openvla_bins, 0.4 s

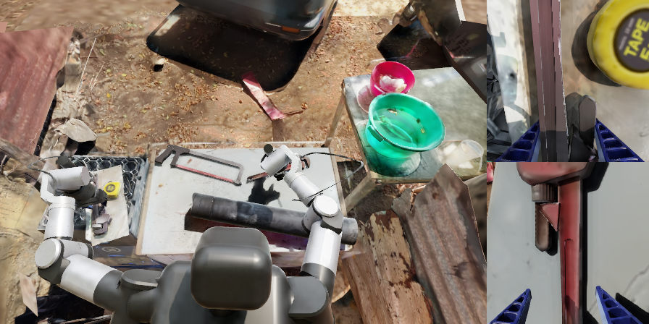R 158 31 1263, 17 10 98, 31 94 -15, 60. L -619 189 1120, -9 44 89, 96 -21 20, 48. Camera 1208, 0 -45 -89

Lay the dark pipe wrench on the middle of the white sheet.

129 127 128 128 128 128 150 128 127 128 128 128 128 78
